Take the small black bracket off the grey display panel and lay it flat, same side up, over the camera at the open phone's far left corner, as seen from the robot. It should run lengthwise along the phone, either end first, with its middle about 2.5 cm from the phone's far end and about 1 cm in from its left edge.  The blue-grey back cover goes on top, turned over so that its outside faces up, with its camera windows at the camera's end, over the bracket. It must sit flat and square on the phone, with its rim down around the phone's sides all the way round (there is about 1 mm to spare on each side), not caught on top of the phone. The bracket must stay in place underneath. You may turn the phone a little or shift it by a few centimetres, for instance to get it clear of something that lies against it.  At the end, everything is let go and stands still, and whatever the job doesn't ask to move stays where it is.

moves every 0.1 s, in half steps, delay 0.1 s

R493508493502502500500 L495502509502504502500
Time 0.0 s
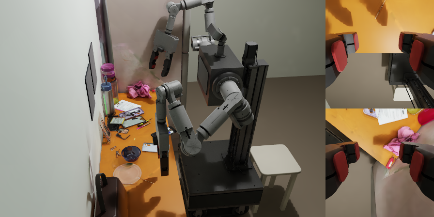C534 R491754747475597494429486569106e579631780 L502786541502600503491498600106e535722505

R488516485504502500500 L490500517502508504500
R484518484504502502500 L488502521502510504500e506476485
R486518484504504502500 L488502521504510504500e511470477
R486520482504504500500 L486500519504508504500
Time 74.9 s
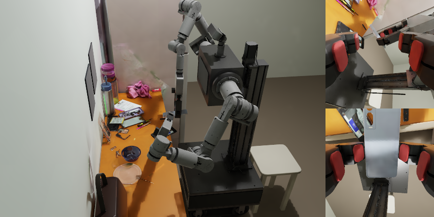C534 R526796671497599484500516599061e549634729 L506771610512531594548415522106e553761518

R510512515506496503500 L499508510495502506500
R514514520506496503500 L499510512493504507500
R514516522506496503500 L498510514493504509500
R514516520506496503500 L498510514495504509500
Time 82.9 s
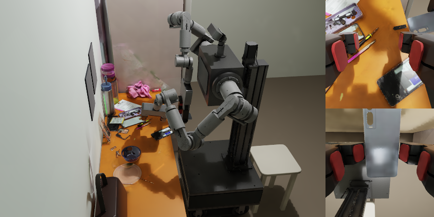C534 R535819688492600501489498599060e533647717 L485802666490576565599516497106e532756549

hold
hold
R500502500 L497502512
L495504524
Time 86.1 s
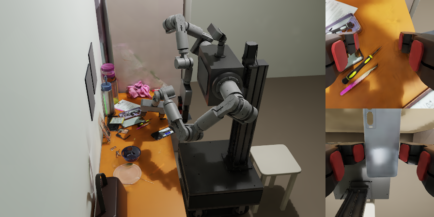C534 R534820688492600501489498599060e523652721 L481809687490575565599516497106e531753564

Re483514504 L504502500
Re481514506 L504500500
L504500500
L504500500
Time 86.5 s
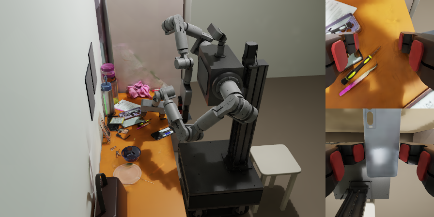C534 R534820688492600501489498599060e522653721 L482809688490575565599516497106e531753564

L504500500
L504500500
Re483514504 L506502501
Re481516506 L506500501
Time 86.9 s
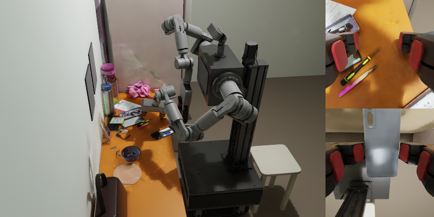C534 R534819688492600501489498599060e521654721 L483809688490575565599516497106e531754564

L504500500
hold
hold
hold
hold
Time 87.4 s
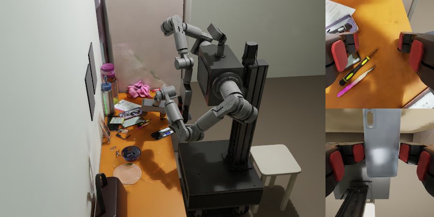C534 R534820688492600501489498599060e519655722 L483809688490575565599516497106e531754564

hold
hold
hold
L500494500
L500488500
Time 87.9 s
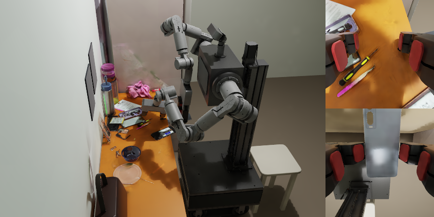C534 R534820688492600501489498599060e519655722 L484809688490575565599516497106e531754564

L498490500
L496496500
L496500500
L496500500
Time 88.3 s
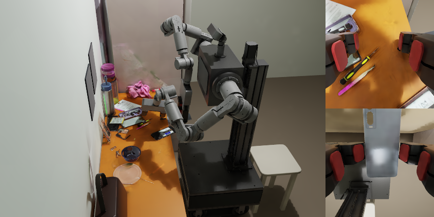C534 R534820688492600501489498599060e519655722 L483808687490575565599516497106e531753564

L496500500
L494500499
L494500499
hold
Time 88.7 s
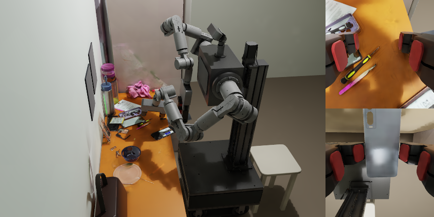C534 R534820688492600501489498599060e519655722 L482809687490576565599516497106e531753564

hold
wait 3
L496498498
L494500497
L494500497
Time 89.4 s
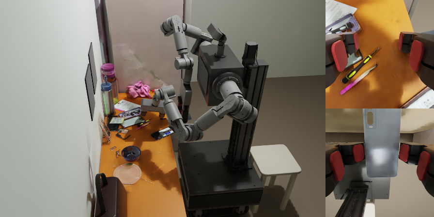C534 R534820688492600501489498599060e519655722 L482809687490576565599516497106e530753564

R500500500502500500506
L498502500
L500504500
L500504500
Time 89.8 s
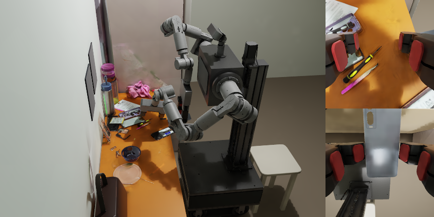C534 R534819688491600502490497599060e519655722 L481809687490575565599516497106e530752564

L502502500
L504500500
L506500501
L504500500
L504500500
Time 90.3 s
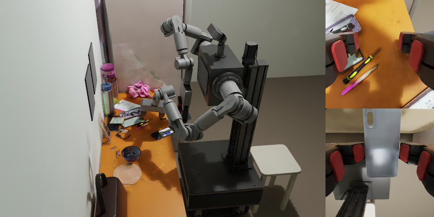C534 R534819688491600502489497599060e519655722 L482808687490575565599516497106e530753564

L504500500
L504500500
L504502500
hold
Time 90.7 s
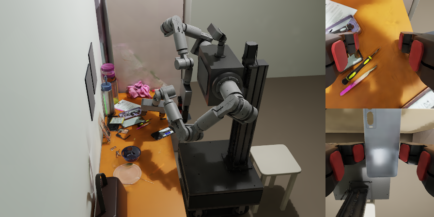C534 R534819688491600502489497599060e519655722 L483808688490575565599516497106e531753564

L504500500
L504500500
L506500501
L504500500
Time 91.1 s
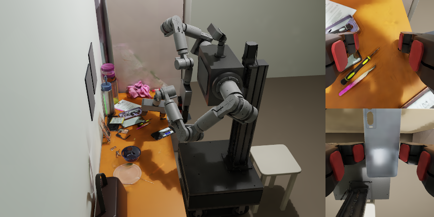C534 R534819688491600502489497599060e519655722 L483808688490575565599516497106e531753564

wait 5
L494498497
L489498495
L486498496
L486498496
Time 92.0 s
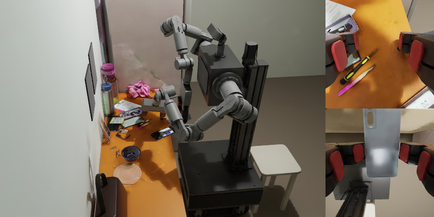C534 R534819688491600502489497599060e519656722 L482809687490575565599516497106e531753564

L494502499
L500506500
L500508500
L500508500
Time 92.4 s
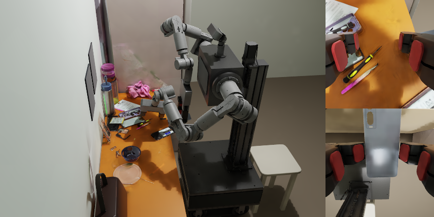C534 R534819688491600502489497599059e519656722 L481809687490575565599516497106e530753564

L500506500
L502502500
L506500501
L508500501
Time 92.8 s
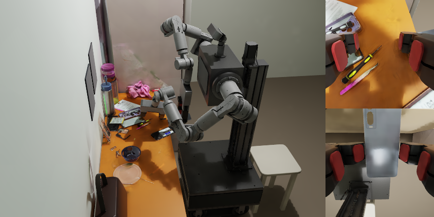C534 R534819688491600502489497599059e519656722 L482810687490575565599516497106e531753563

L506500501
L504500500
L504500500
L504500500
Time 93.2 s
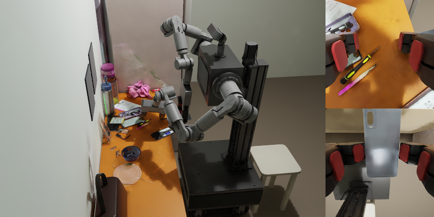C534 R534819688491600502489497599059e519656722 L483809687490575565599516497106e531754563

L504500500
L504500500
L504500500
L504500500
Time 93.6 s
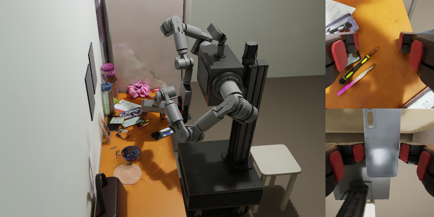C534 R534819688491600502489497599059e519656722 L484809687490575565599516497106e532754563

L504502500
L504502500
L506500501
L504500500
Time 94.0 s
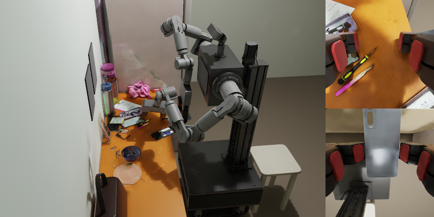C534 R534819688491600502489497599059e519656722 L484810687490575565599516497106e532755563

L504500500
hold
hold
hold
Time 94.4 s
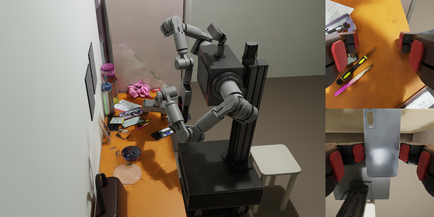C534 R534819688491600502489497599059e519656722 L485809687490575565599516497106e532755563

hold
L508500501
L514500500
L518502500
L520502500
L520500502
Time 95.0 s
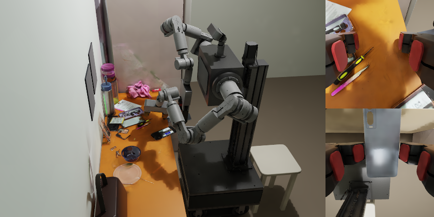C534 R534819688491600502489497599059e519656722 L489810688490575565599516497106e534757563

L518500502e515516510
L516500502e515516512
L514504500
L512502499
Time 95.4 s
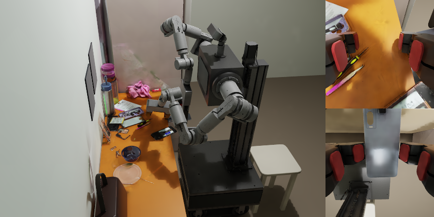C534 R534819688491600502489497599059e519656722 L492810688490575565599516497106e536759564

L512502499
L506488497
L501478492
L499478492
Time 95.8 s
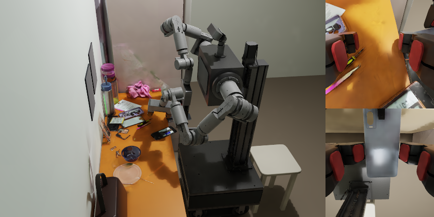C534 R534819688491600502489497599059e519656722 L494808687490575565599516496106e536759563

L498484486
L497488477
L495488475
L497488477
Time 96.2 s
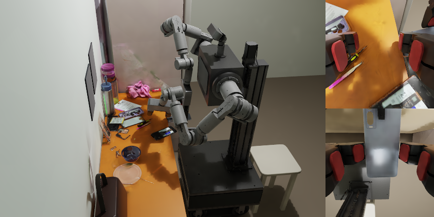C534 R534819688491600502489497599059e519656722 L493805683490575565599516497106e535759561

L497490477
L496492479
L498494484e502502496
L500494486
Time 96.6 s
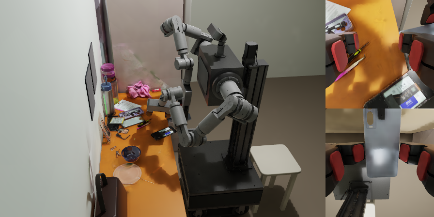C534 R534819688491600502489497599059e519656722 L492803679490575565599516497106e534758559

L497492488
L499494490
L499494488
L499494490
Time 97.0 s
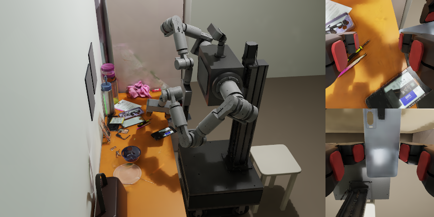C534 R534819688491600502489497599059e519656722 L492802677490575565599516497106e534758558

L497496492
L497496492
L499496492
L501496492
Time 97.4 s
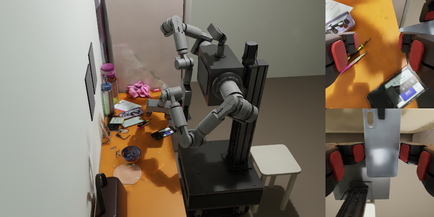C534 R534819688491600502489497599059e519656722 L492801675490575565599516497106e534758557

L499496494
L498498496
L498498496
L501498494
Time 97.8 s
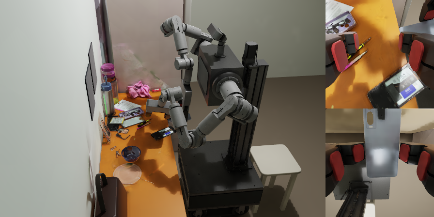C534 R534819688491600502489497599059e519656722 L491801674490575565599516497106e534758556

L500498496
L500498496
L498498496
L498498496
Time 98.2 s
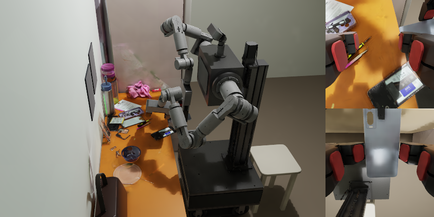C534 R534819688491600502489497599059e519656722 L491801673490575565599516497106e534758555

L500496496
L500498496
L498498496
L498498496
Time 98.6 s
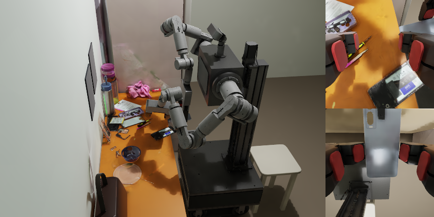C534 R534819688491600502489497599059e519656722 L491800672490575565599516497106e534758554

L498498496
hold
hold
hold
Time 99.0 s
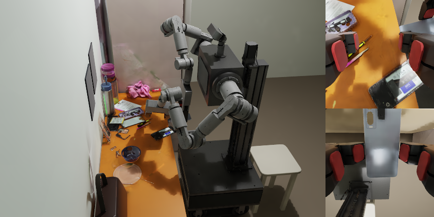C534 R534819688491600502489497599059e519656722 L491800671490575565599516497106e534758554

hold
L497496490
R500498500 L495492477
R500496500 L493490473
L493490473
R500496500 L493492475
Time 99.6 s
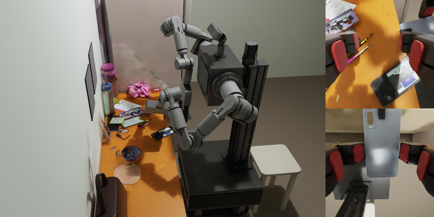C534 R534819688491600502489497599059e519656722 L490798666490575565599516497106e533757551

Re487508511 L493492473
R500498500e483510510 L493492475
R500496500 L493494475
R500496500 L495496473498500500500
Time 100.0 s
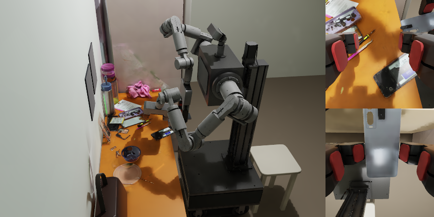C534 R534818688491600502489497599059e517657723 L488797661490575565599516497106e533756548

R500496500 L495496471496500498500
L495496471
R502496500 L495496471496500500500
R500496500e487508509 L495498471e493484477
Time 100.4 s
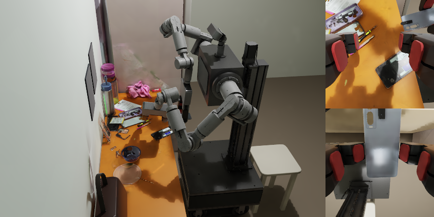C534 R534818688491600502489497599059e517657724 L487796655491577563599515497106e532754544

Re485510508 L496496481e494486481
R500494500 L498500480496500498500
R500488500 L501502474494502497500
R500484500 L499504472494502497500
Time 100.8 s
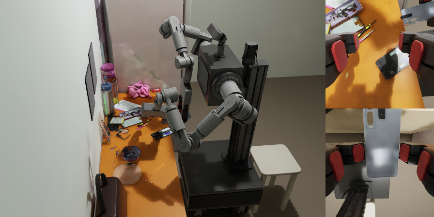C534 R534816688491600502489497599059e515657725 L487795651492578561599514495106e531751541

R500484500 L499504472494500497500
R500486500 L499504472494500497500
R500488500 L499504474494502497500
R498486498 L499504474494502497500
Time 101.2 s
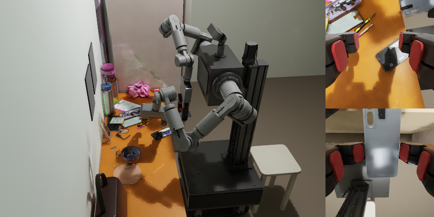C534 R534813688491600502489497599059e515656728 L487796644494581558599511494106e529748540

R498486496e492502513 L499504474494500497500
R498486496500498500500e492502513 L501506472492500497500
R498484496 L501506472492502497500
R496484496 L499504472494502497500
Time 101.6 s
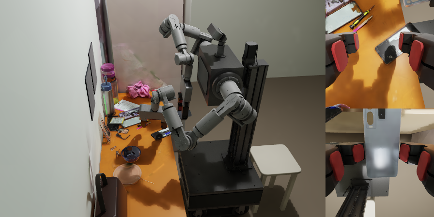C534 R534810687491600502488497599059e515656729 L487798639496584554599509493106e528746539

R498488496500498500500 L499504476494500497500
R497492490500496500500 L501506474494500497500
R496494483500494498500 L501506472494502497500
R492496481500494498500 L499506472492502497500
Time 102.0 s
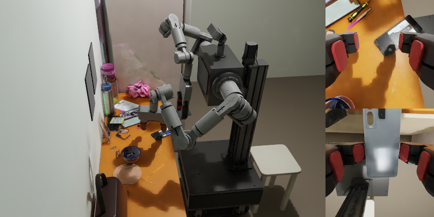C534 R532808685491600502485497599059e514656730 L487799634498586550599507491106e527743537

R494498481500494500500e503500492 L499504472492502497500
R494498481500492500500e507496491 L499504472494500497500
R496498485500494500500 L501504476494500497500
R494498481500494500500 L500502486
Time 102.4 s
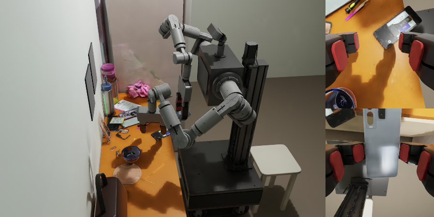C534 R531808681492600501481497598059e514657728 L486800628500589546599505491106e526741537

R493498475500490498500 L500500498
R491498473500490498500
R493500473500490498500
R496500483500494500500
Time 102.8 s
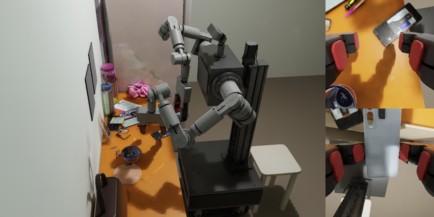C534 R529808676492600501474497596059e513658727 L486800627500589546599505491106e525740536

R496500483500494500500e510496487
R493498477500492500500e508500485
R491498473500490498500
R491500473502490498500
